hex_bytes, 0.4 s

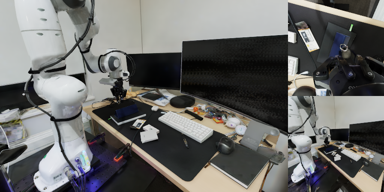R -184 359 932, 3 100 1, -81 1 58, 34. Camera 489, -1 33 94, 100 4 0

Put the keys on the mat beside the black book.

6F7D8E82E7FE7F699BC66
